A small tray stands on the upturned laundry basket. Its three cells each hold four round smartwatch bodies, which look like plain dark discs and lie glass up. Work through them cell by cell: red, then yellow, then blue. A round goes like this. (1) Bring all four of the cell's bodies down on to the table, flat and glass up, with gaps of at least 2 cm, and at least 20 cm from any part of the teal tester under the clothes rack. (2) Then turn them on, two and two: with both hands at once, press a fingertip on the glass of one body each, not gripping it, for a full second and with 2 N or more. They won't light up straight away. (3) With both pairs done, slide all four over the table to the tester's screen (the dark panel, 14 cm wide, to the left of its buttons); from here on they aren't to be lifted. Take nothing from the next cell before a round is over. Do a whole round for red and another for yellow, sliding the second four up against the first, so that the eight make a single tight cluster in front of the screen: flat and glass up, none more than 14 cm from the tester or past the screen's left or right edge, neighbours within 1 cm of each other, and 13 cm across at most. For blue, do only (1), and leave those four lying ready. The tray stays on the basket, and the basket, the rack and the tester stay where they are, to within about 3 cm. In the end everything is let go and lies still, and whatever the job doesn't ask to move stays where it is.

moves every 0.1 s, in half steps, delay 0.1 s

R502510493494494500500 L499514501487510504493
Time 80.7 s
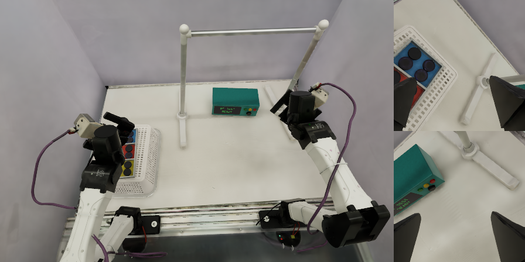C558 R586667374531551580581529449087 L422659352457532584563444554086

R504522486489486497500 L498528504476520506493
R509548468475470493486 L495546507457534509483
R517572453462456488486 L495552507447546513488
R519588440453444486478 L502554509438556515480
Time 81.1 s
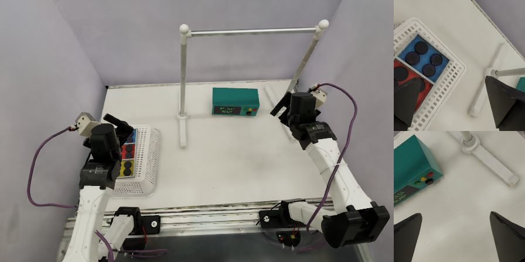C558 R587671372527556579584526453079 L421665352462542582567452556072

R512594433447436486488 L510558508436564515488
R504600429445428487480 L513562502434566514480
R502602428443426487488 L510558499437566514488
R502608425443424487480 L507560496437566514485
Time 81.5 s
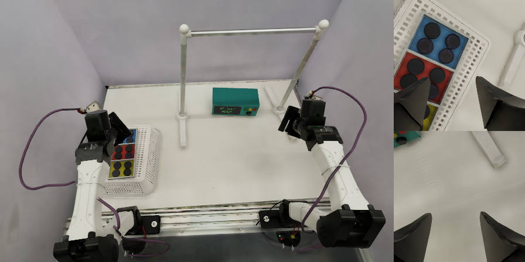C558 R591683364512572568595511470056 L420676355478568570582474550050

R504610424441424489488 L506562495436566515493
R505608422444426489482 L505562493436564515495
R507600424445428490489 L502562490436562515500
R506586432454436491486 L502562487456546511500
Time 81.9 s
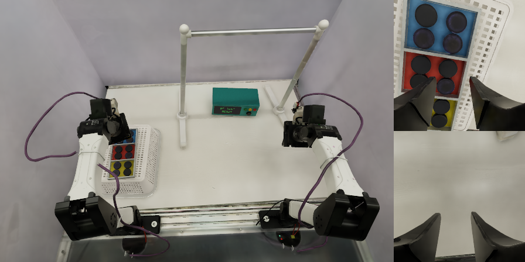C558 R593700353498590544600501504032 L420689356492589545596495528039

R506574438459444494492 L504560486474532507500
R504554451469458496492 L504544486490520504500
R503538462477468499500 L505534493499512501500
R501524475484480501500 L504514504504510502500
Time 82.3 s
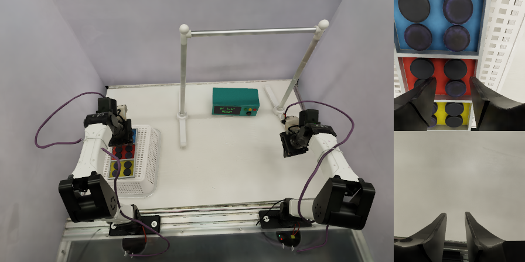C558 R594708347494596529597499524023 L420697353494594533598500518039

R498514480489488502500 L504502510506506500500
R498510483491492502500 L504494510507506499500
R497508484493496504500 L504494507506506500500
R497508484493496504500 L504494507506506500500
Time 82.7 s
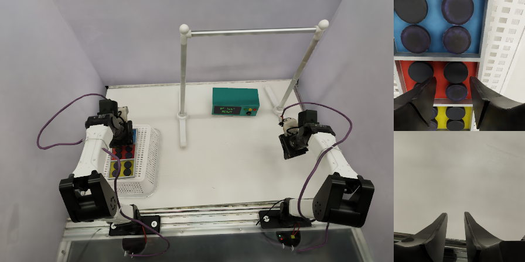C558 R595710346494596526596498530022 L420699353494594533599501517039

R497508484493498504500 L504494507506506500500
R496508487493498504500 L504496504504504499500
R496506490496498504500 L504496502
R497504494 L503496500
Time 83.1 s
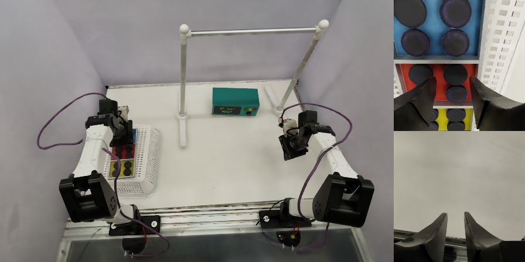C558 R595710345492597524595500531022 L420699354494594535599500515039

L501496499
L501496499
hold
hold
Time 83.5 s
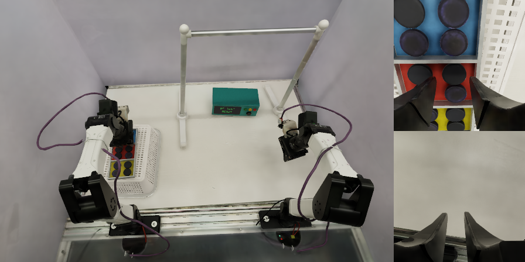C558 R594711344491597522595502531022 L420698354495593535599500514039

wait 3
L502504496500502500500
L505508493500506500500
L505514493500506500500
L503518497
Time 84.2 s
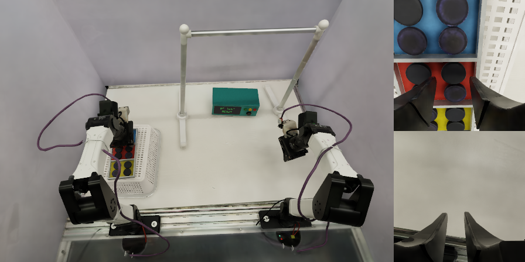C558 R594711344491597522595502531022 L421699353495594535599500513039

L500520503
L500524506
L498518507
L498512507
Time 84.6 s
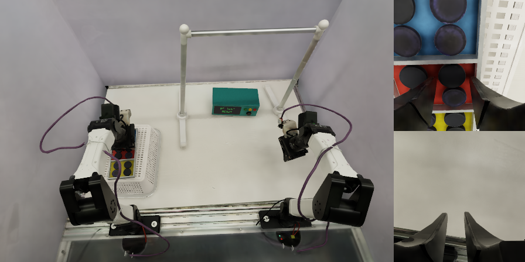C558 R594711344491597522595502531022 L421703352496594534599500512039

L498506507
L498504507
L498504504
L500504503
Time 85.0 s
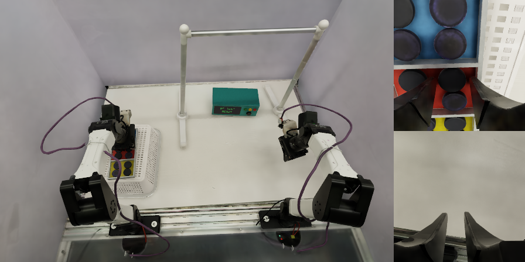C558 R594711344491597523595502531022 L421704353496593536599500512039

L499504501
hold
hold
hold
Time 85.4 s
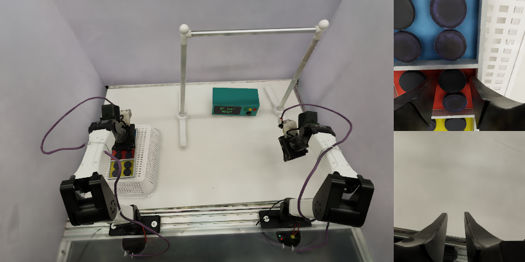C558 R594711344491597523595502531022 L421704353496593536599500511039

hold
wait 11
L501502499499500501481
L501502499499500501481
L501502499499500501486
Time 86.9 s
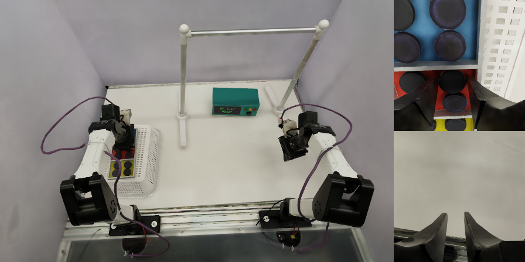C558 R594711344491597523595501531022 L421704353496593537599500511031

L500502497497500500492
L500502497497500500492
L500502497497500500492
L500486497
L500472497
L518442500
L537414499499504501490
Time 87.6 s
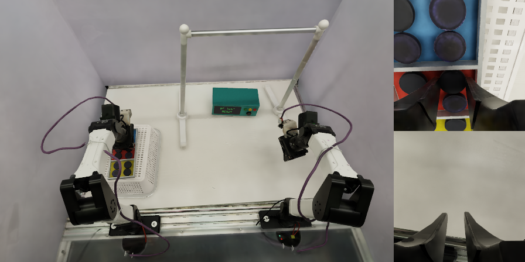C558 R594711344491597523595501531022 L421703353496594535599500511028

L595416503503516500490
L639436504504524502490
L670472494501530501490
L677484496501528501490
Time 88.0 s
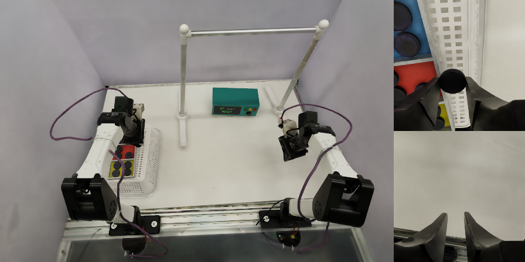C558 R594711344491597523595501531022 L438696354502594535600499497028

L668496507504524502490
L666506517507522502490
L666516522510524502490
L670518530514524498490
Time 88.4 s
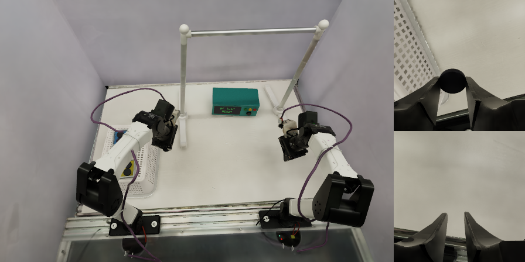C558 R594711344491597523595501531022 L467701351508596528597499474028

L674516537517526495490
L678514539519526494490
L682512540517528492490
L686514539517530492490
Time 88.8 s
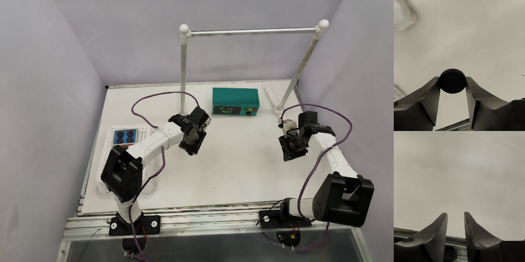C558 R594711344491597523595501531022 L494710352513596525590500456028

L685514538515530492490
L684516533513532491490
L674514528512532492490
L659514521510532493490
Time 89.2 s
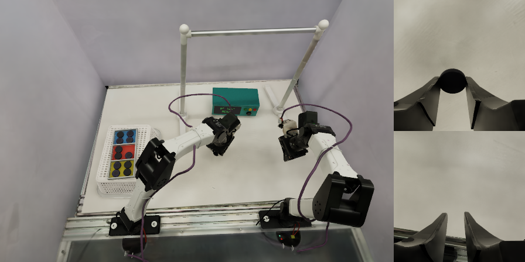C558 R594711344491597523595501531022 L523718355519595525580499440028

L631516514507524496490
L604522508504516499490
L562528503503508500490
L532532503
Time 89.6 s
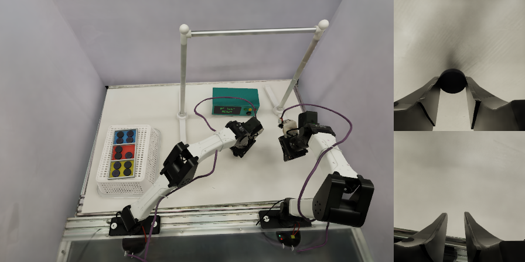C558 R594711344491597523595501531022 L546727357525593525572500431028

L507520502
L505506509
L505500509
L505500509
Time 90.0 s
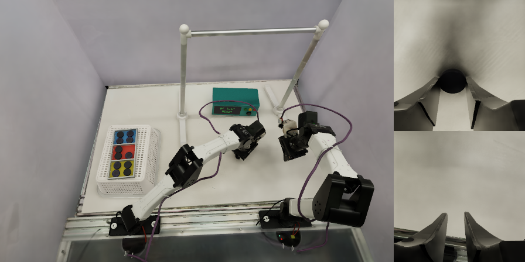C558 R594711344491597523595501531022 L547732356524594524571500430028

L505500509
L505500509
L505500509
L504500507
L505500509
L504500507
L504494507504500499514
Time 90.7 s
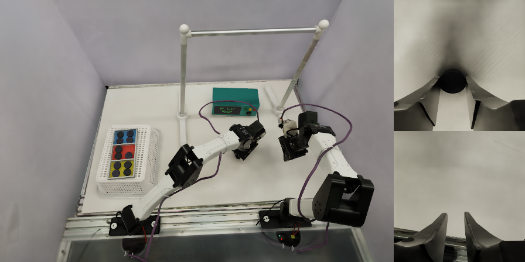C558 R594711344491597523595501531022 L548732357524594524571500430028

L504488507504500499511
L504472507504500499509
L502458509
L488426508503496500500
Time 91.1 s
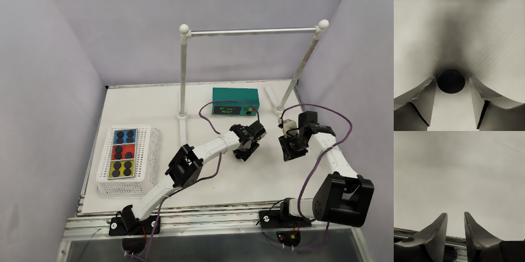C558 R594711344491597523595501531022 L548731356524594524571500430039

L473394506504496499500
L418384499504482499500
L373378494506472497500
L333364497509460492500
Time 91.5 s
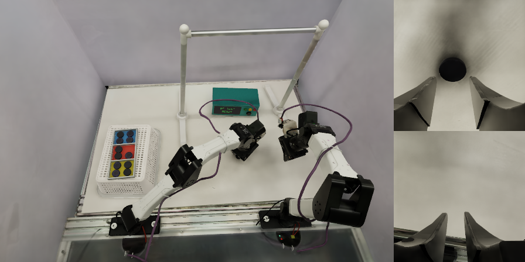C558 R594711344491597523595501531022 L542729353518596520572501430039

L336348524519452483500
L342362537525448480500
L338390530522448486500
L334410516518450490500
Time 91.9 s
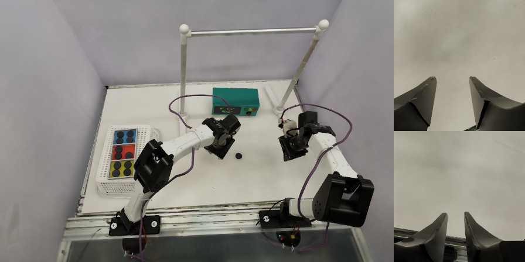C558 R594711344491597523595501531022 L514714350515596523584500445039

L328416510516450491500
L324414508516450494500
L321410508517450495500
L319416502516452497500
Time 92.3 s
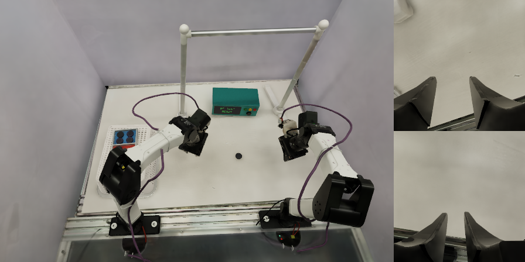C558 R594711344491597523595501531022 L488706350511595528594500466039

L311426491511452501500
L307442480507454502500
L307450478504458504500
L319466473503464503500
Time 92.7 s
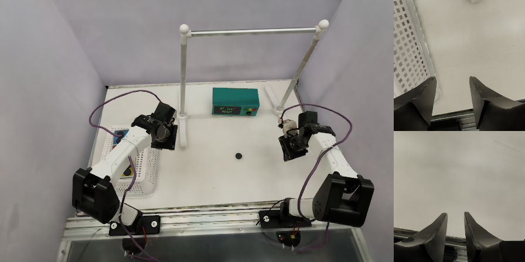C558 R594711344491597523595501531022 L460698350504594535600499492039

L333476470501468504500
L360486470501482501500
L380490474501492501500
L409496480
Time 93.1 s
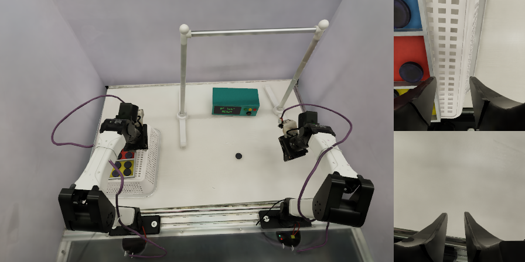C558 R594711344491597523595501531022 L434697347495594534599500513039

L427502485506508500500
L457504491508510500500
L476502500511508501500
L488490508513506502500
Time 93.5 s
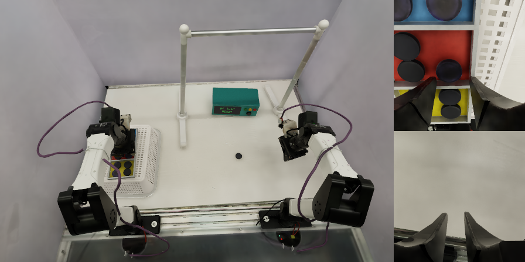C558 R594711344491597523595501531022 L423701344496595530599500513039

L494480511515504502500
L494476511515502502500
L494476508513500502500
L493476507513500502500
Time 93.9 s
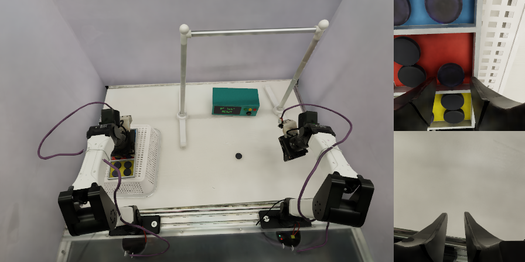C558 R594711344491597523595501531022 L423702344497595531599500511039

L494476505511500501500
L494478505511500501500
L494484505507500502500
L497492506
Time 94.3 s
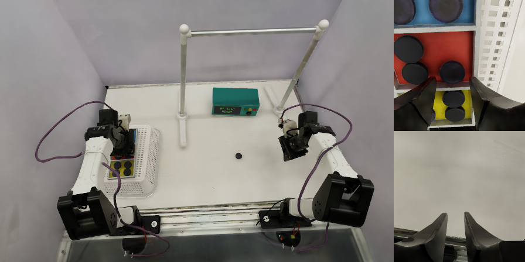C558 R594711344491597523595501531022 L422700344497594535599500510039

L498498504
L498498504
L498498504
L498498504
L498498504
L498498504
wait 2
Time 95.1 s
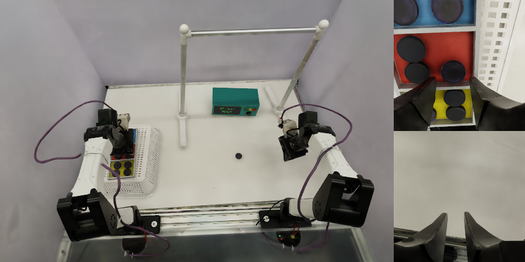C558 R594711344491597523595501531022 L422699345496593536599500510039

hold
hold
hold
hold
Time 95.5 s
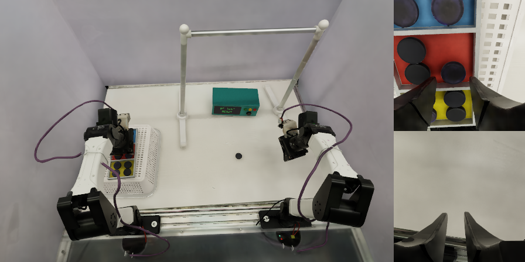C558 R594711344491597523595501531022 L422699345496593536599500510039

L497510497500498500500
L494520497500496500500
L496528496
L496534496
L498536491
L498530491
